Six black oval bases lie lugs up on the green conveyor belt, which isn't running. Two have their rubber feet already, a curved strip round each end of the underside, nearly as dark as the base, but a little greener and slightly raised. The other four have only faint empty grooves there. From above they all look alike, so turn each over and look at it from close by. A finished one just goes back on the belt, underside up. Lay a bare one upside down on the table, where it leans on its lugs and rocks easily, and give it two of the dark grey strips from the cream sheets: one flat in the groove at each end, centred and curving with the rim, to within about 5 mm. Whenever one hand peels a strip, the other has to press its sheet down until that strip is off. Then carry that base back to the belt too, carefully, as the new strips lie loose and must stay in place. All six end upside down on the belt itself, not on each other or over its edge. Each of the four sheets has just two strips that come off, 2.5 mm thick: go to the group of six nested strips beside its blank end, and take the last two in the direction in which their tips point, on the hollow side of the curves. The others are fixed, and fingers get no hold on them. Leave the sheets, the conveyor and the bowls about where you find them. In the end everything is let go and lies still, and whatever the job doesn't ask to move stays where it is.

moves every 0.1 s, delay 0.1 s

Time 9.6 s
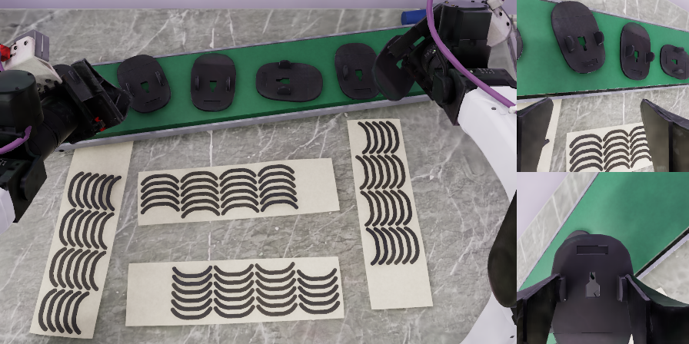C567 R567684387510562578571550451064 L441677358524548584586449504086

R442452490519494534490 L555481504489518473500
R443451490520494534490 L555480505489518473500
R443451489520494534490 L555479505489518473500
R444450489520494534490 L555479504489518473500
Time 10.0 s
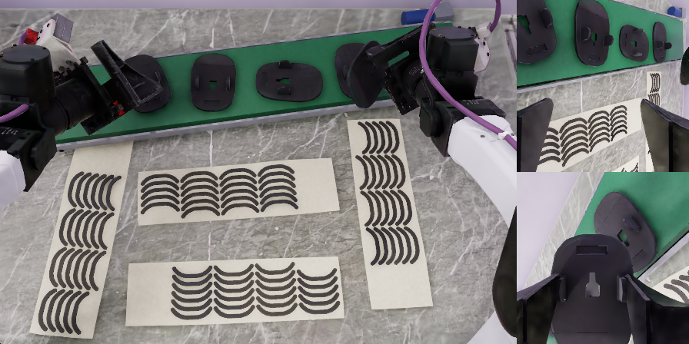C567 R553683381493554584552574456064 L456675361549549572570429501086

R444448488521494534490 L554478504490518473500
R446448488521494534490 L553477503490518473500
R446448487521494534490 L553475505491518473500
R449449487521494533490 L553473506493518473500
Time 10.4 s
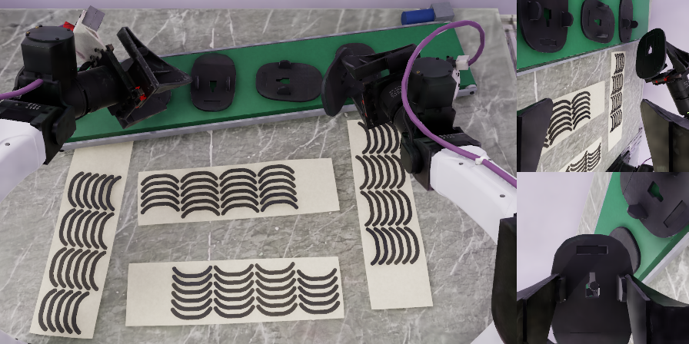C567 R542683377482545588533587462064 L468674363566546559555416503086

R451450487521494533490 L552472506493518472500
R460453490519495527490 L552473505493518472500
R469458494517495522490 L549474505494518473500
R479464498513496515490 L537475502497514479500
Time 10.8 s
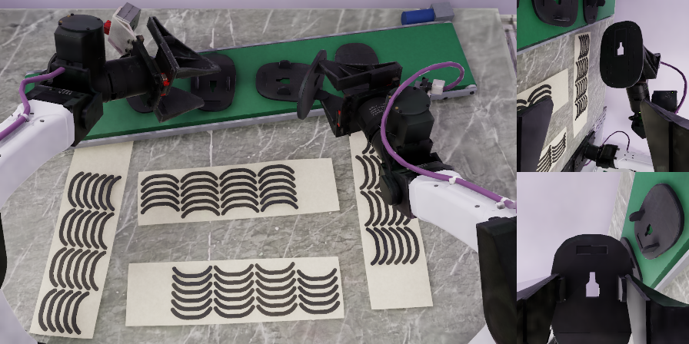C567 R529678372471527592507596474064 L483673366584533543532406510086

R485470499511496510490 L533475500499513482500
R488474499509496507490 L529474499500511484500
R488477498508496505490 L529475501501511485500
R488481498506496503490 L525480499501509488500
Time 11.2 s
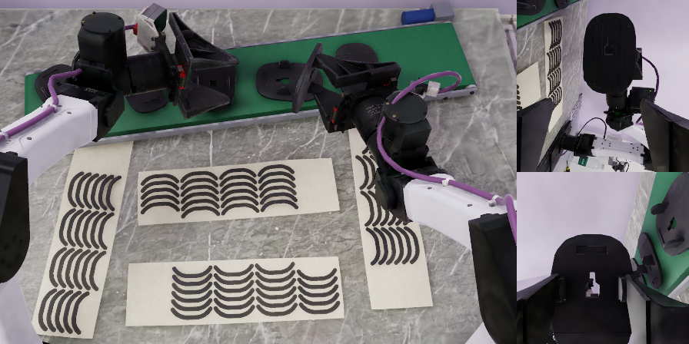C567 R527675373469519593499598480064 L491672367591522534518403515086

R488483497505496503490 L521483497501508490500
R489484497505496502490 L518483497502507492500
R493486499504497502490 L517483498503507493500
R496488500503498501490 L517485498503507493500
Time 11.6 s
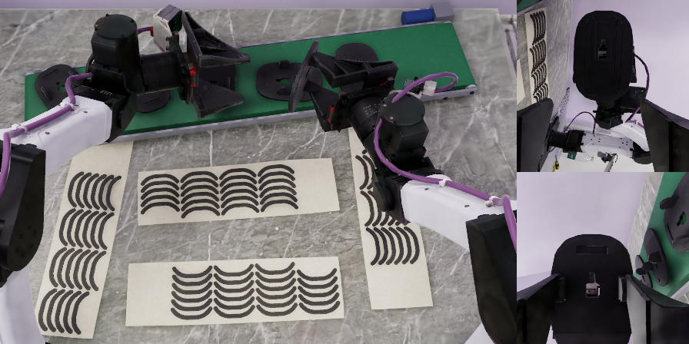C567 R525673372468516593498598482064 L496671367594516530511402517086

R498491501 L516486497503506494500
R499492501 L515487496503505495500
R499492501 L515487496503505496500
R500493502 L512487497504504497500
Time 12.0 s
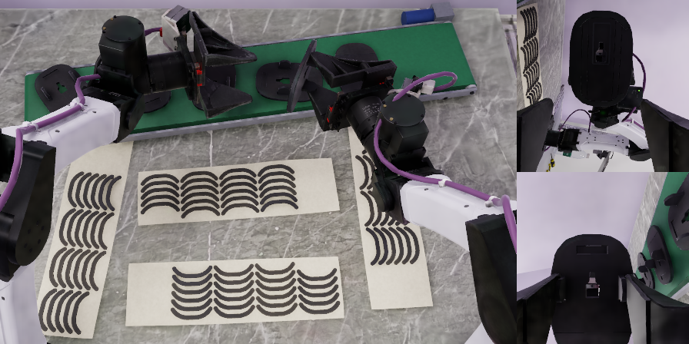C567 R524672372466515593498599483064 L499671366595513528508402518086

R500493502 L510489498504504498500
R500494501 L508489498504503498500
R501496500 L507489499504503498500
R501498500 L507490499503503498500
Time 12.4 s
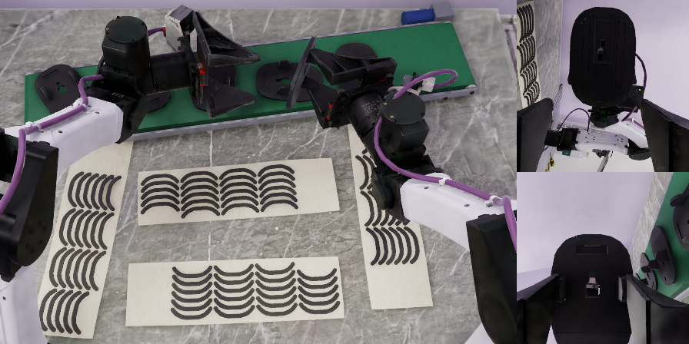C567 R524671373466514593497599484064 L500670366595512527507402518086

R501498500 L507490499503503498500
L506491498503503498500
L504494498502503499500
L502497498
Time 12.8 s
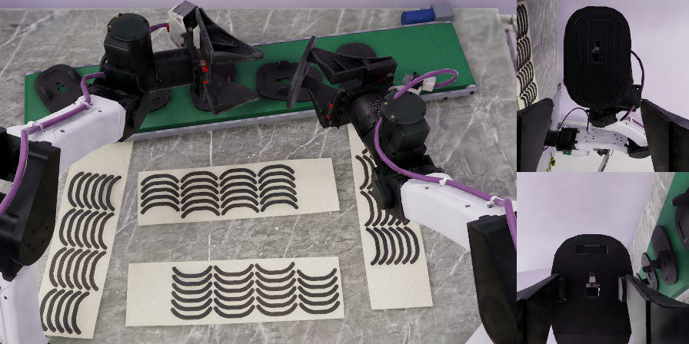C567 R524670372466513593497599485064 L501668366596510526506401515086

hold
R501502500
L499502500
L499502500
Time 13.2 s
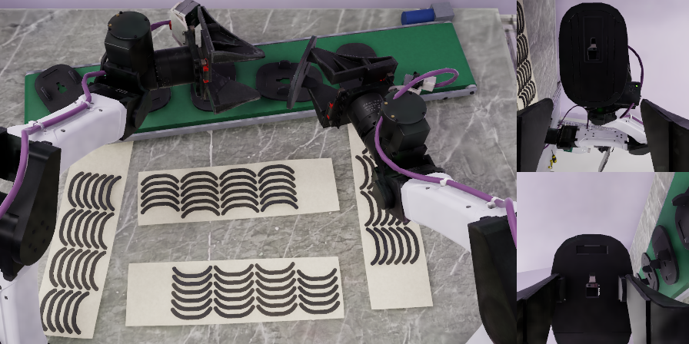C567 R524670372466514593497599485064 L502667366597509525505401514086

L499502500
L502502497
L505502493
L513503482500500502500
L520503473501500502500
L523502467501500503500
L521492468505500502500
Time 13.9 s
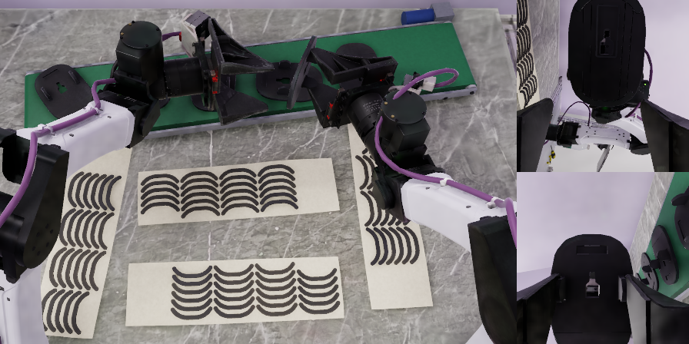C567 R524670372466514593497599484064 L506672360597512521508402519086

L512481479508499501500
L506480488509499500500
L504485494508500500500
L504491498506500500500
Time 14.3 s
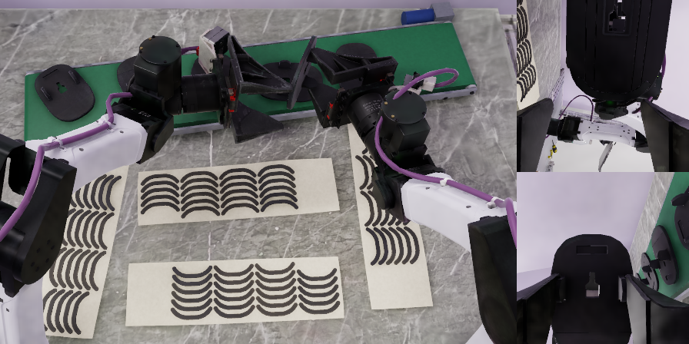C567 R524670372466514593497599484064 L512671353598513518510402517086

L504492501505501500500
L504493506505500500500
L504495511505499500500
L505501512503499501500
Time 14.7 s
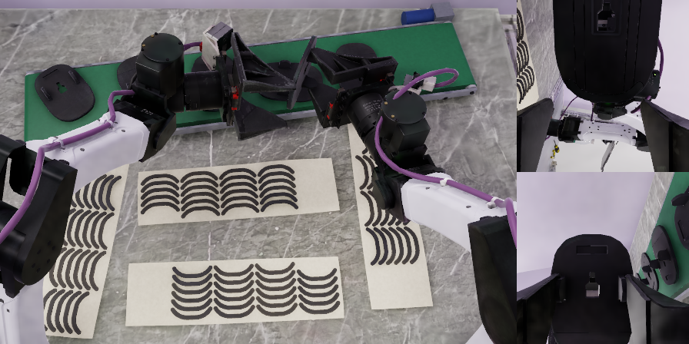C567 R524670372466514593497599484064 L513668354598511518509401514086

L504505511
L503505510
L503502509501498501500
L503500510501498501500
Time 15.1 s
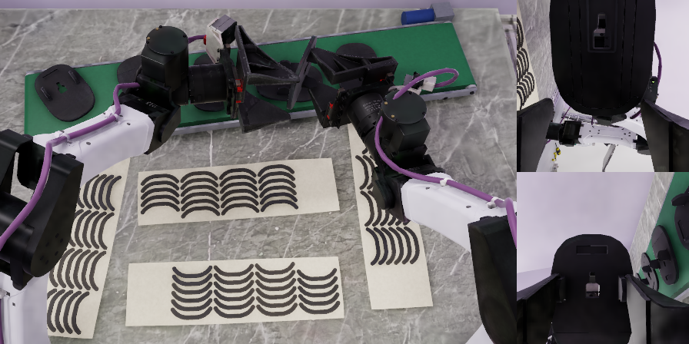C567 R524670372466514593497599484064 L514669357598511518509401513086

L502500509501498501500
L502501508501497501500
L502502507501497502500
L501502506501497502500
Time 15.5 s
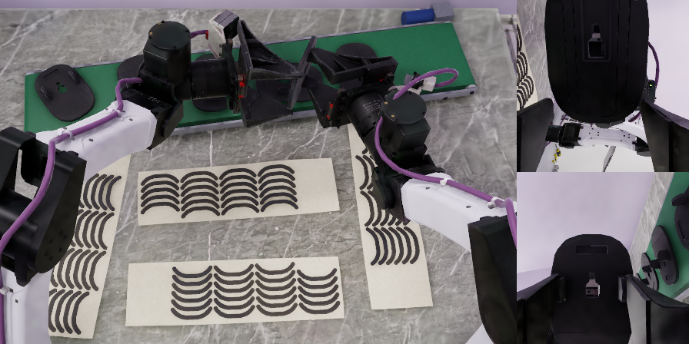C567 R524670372466514593497599484064 L515668358598511518508401513086

L501502506501497502500
L501502504
L501503504
L500502504
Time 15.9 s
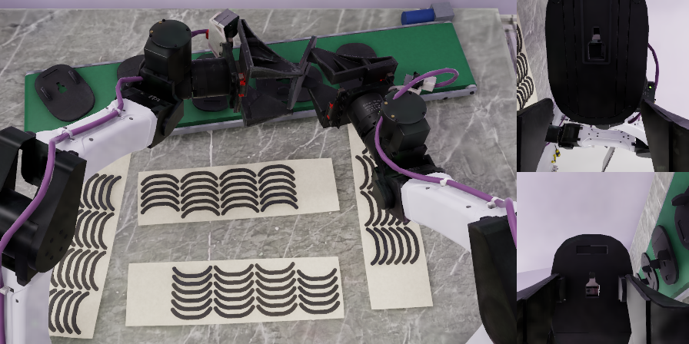C567 R524670372466514593497599484064 L515668359598511518509401513086

L500502504
L500502503
L500501502
hold
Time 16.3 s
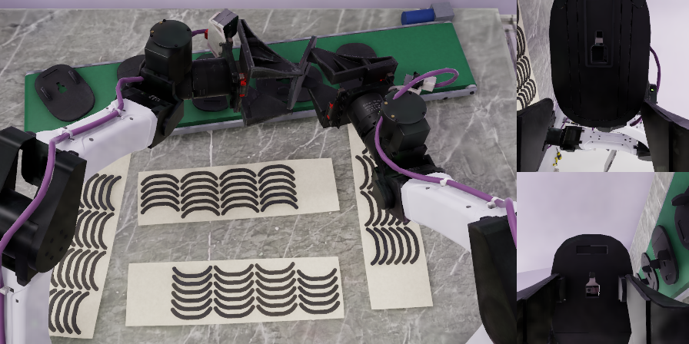C567 R524670372466514593497599484064 L515669360597512520510401513086

hold
hold
L500499500500500500479
L500499500499500500479
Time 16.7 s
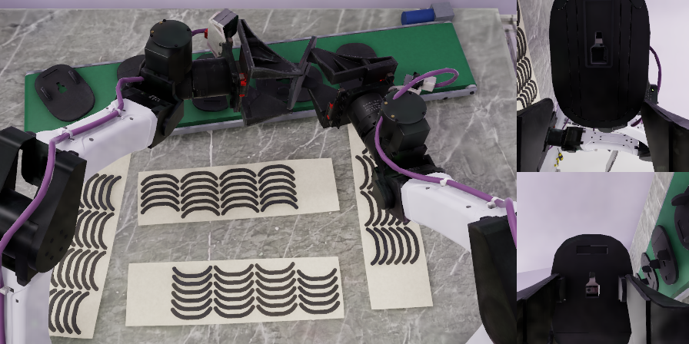C567 R524671372466514593498599484064 L515669360597512520510401512083

L500499500499500500485
L500499499499500500486
R500498500501500501523 L500499499499500500486
R500498500501500501523 L500498500499500500486
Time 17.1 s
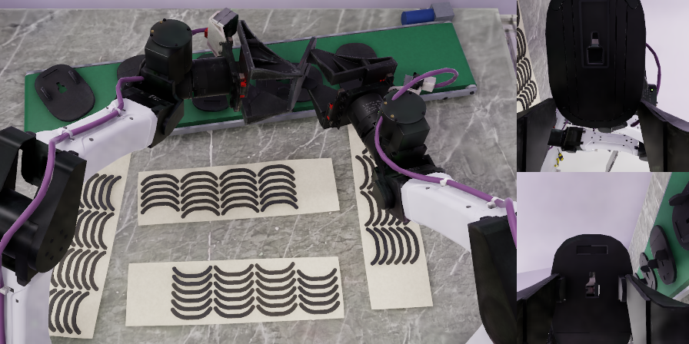C567 R524671372466515593498599484065 L515669360597512520510401512080

R500498500501500501520
R500502500 L500496500
R502504497 L500495499
R505504495 L500495499
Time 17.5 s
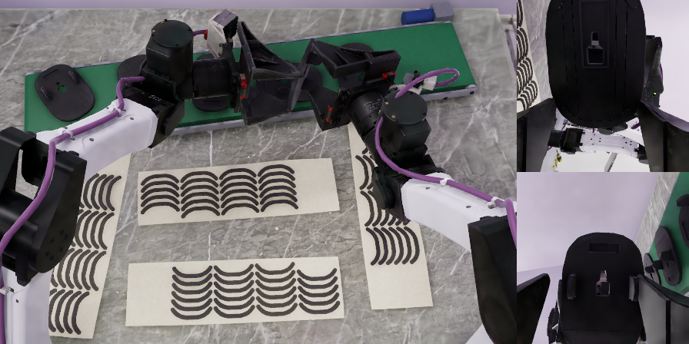C567 R524669373466512593497599486086 L515670360597514521511402514080

R511504489 L498496500
R517504484 L495495501
R521503484501498497500 L490496503502501500490
R520503487503496495500 L484496506502500501490
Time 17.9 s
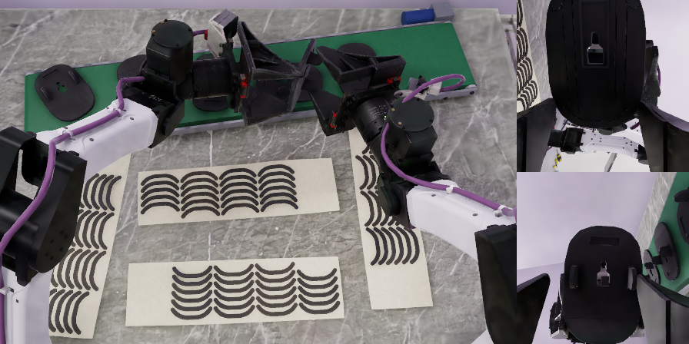C567 R526669369465512593496599486086 L515670360597513520511402513080

R512503494507492490500 L478498507505499507490
R504503499511489486500 L473500508507497512490
R496505502514485483500 L471498506511496518490
R491507505515483481500 L472493503514495522490
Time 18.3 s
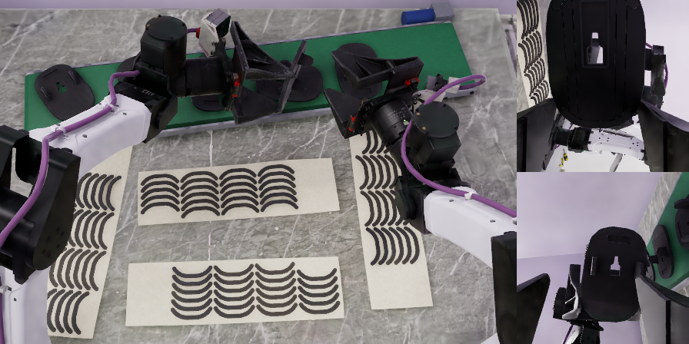C567 R531667367461507592503600493086 L511673362595520522518402513080

R489510509516482480500 L472489502516494524490
R489511510516482479500 L472490502517494525490
R489511510517481479500 L470496503516493527490
R489512509517481479500 L469502504515493528490
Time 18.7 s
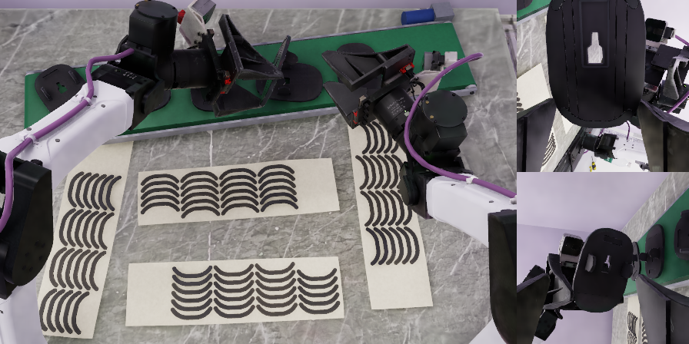C567 R528666369447502585519598510086 L505672363588536530538407501080

R490514510517481479493 L468503504514493528490
R491517509517482479493 L467501504515493528490
R491519509517482479495 L468498504515493528490
R491521508516482479500 L469495504516493528490
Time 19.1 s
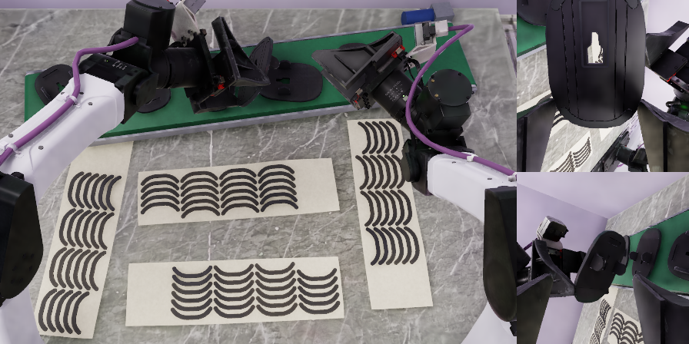C567 R525665372433497574532589532080 L497676365574554540560421495080

R492524508515482479500 L471493504517493528490
R493526508513482479500 L471493504517493528490
R494528509513483479500 L470493505517493528490
R494531509512483479500 L468493505516493528490
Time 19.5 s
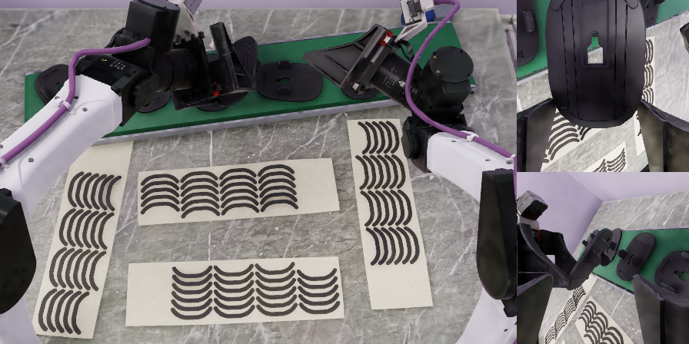C567 R522665374421497562540574554080 L490678366556565551579440489080

R494533508512483479500 L467495505516492528490
R494534508511483479500 L467496505515492528490
R495535507510483479500 L466497504515492528490
R495536507510483479500 L465500503514492528490
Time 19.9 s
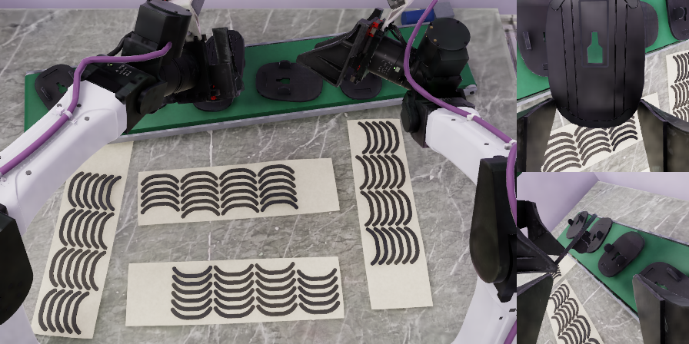C567 R520667377413503549542555572080 L484678368537568563592463486080

R495538505510483479500 L464501502514491528490
R494540504509482479500 L465499504515491527490
R494542502508482479500 L471494505514492521490
R494543500508482479500 L476489506513494516490
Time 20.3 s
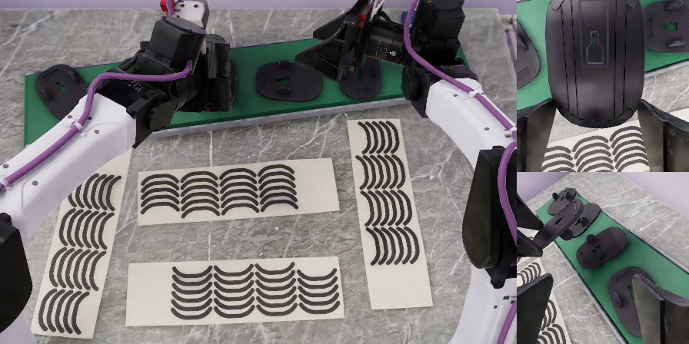C567 R519669382409512538540532586080 L477682367516569571599489487080

R492545497507481479500 L482486506510495510490
R490546493506480480500 L486485505508496505490
R489549492505480481500 L490486503507497503490
R491551488503482482500 L493487502506497501490
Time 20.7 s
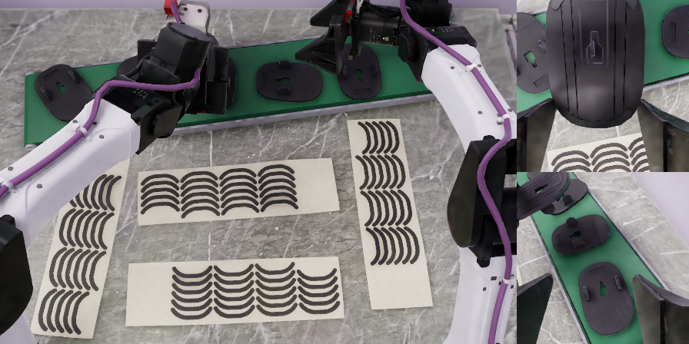C567 R518672387408525529532509594080 L474682369508566575599500489080

R494547485499486486500 L493487501505497501490
R496543485496489489500 L494488500505498500490
R497538487494492492500 L495489500504498500490
R497534491494494494500 L497493500503499500490
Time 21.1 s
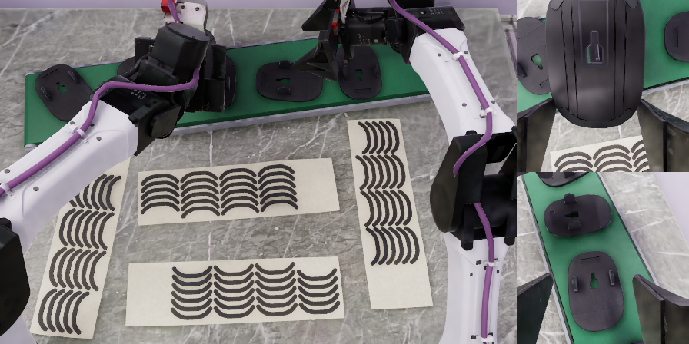C567 R517679387408535520521497598080 L472680369506564577600501491080

R496534491493495495500 L499498501
R496532491493496496500 L500503500
R495531492493497496500 L500505499
R495530492493497497500 L500504499
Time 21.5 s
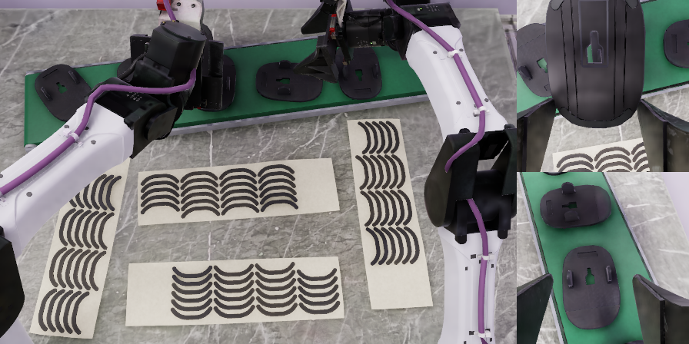C567 R517683388409537518518495598080 L472678369506562579600501492080

R495528492492498498500 L501503500
R495526491492498498500 L501503500
R496523491492498498500 L501503500
R495522491492498498500 L501503500
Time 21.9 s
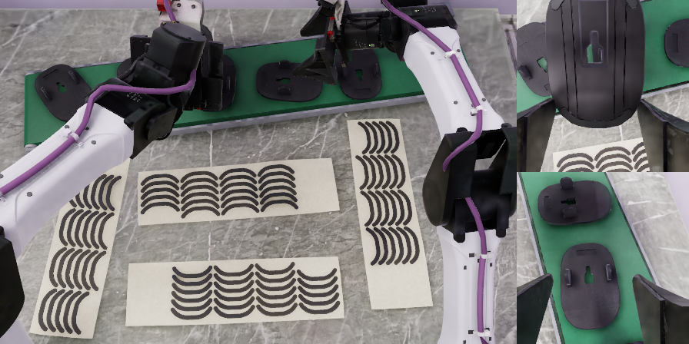C567 R517685388409538518517495598080 L472678369506562578600501492080

R495522491492498498500 L501503500
R495522490492498498500 L501502500
R496520490492498499500 L501502500
R498514492494499499500 L501502500
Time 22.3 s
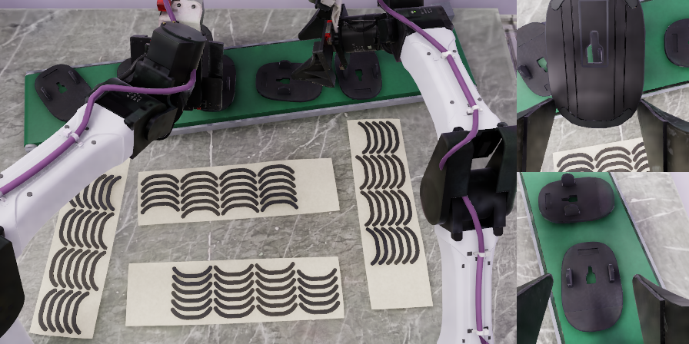C567 R516688387409539516516497599080 L472678369506562578600501492080

R500505495497499500500 L500502500
R501500498 L500502500
R501498500 L500502500
R501498501 L500502500
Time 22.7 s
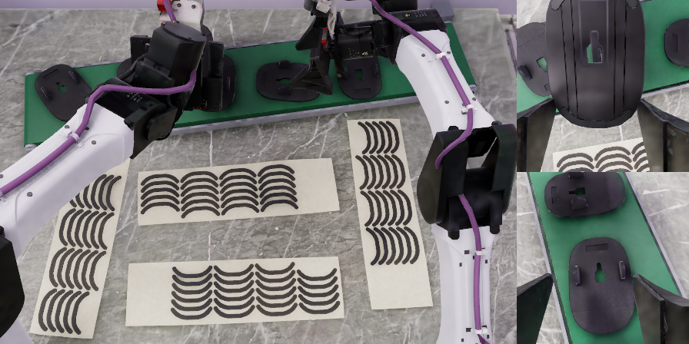C567 R516691385410541513515502599080 L472678369506562578600501492080

R501497501 L500502500
R500497501 L500502500
R500497501 L500502500
R501498501 L500502500
R500498501 L500502500
R500498501 L500502500
R500498501 L500502500
R500498501
R500498501
R500498501
hold
